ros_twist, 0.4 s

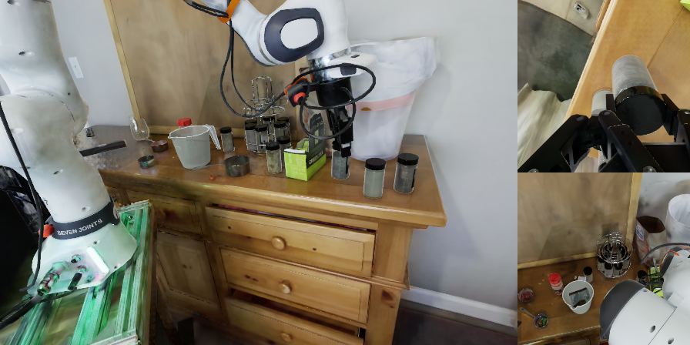R 595 -83 119, 16 -7 -98, 34 94 -1, 44. Camera 238 -591 373, 24 86 -44, 94 -32 -11

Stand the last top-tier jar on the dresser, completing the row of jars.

twist: {linear: {x: -0.001, y: 0.000, z: -0.036}, angular: {x: 0.00, y: 0.00, z: 0.01}}
gripper: {position: 0.004}
